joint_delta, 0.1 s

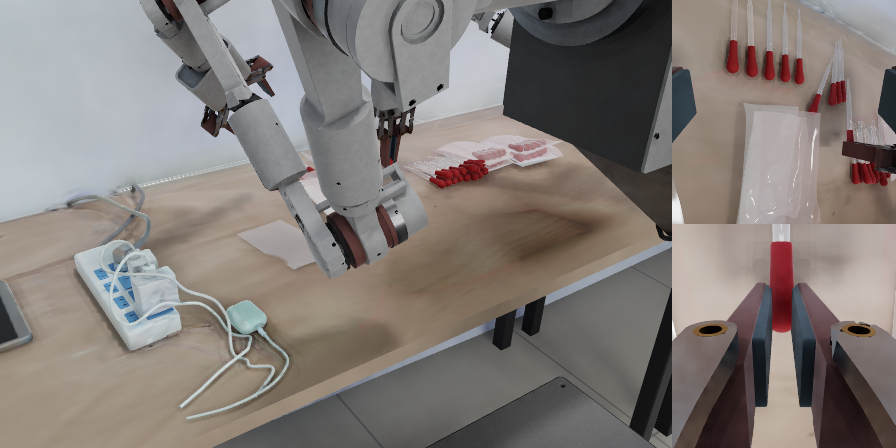R joints 151 -96 -128 -63 29 111 41, 527 -57 57, 9 1 -100, -2 -100 -1, 8. L joints -107 -110 92 -121 -16 104 -23, 574 187 179, 47 -57 -67, 1 -75 66, 77. Camera -372 612 569, 74 -45 -50, -53 -85 -1

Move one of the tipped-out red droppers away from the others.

R496498503502496501499495 L500500500500500500500501
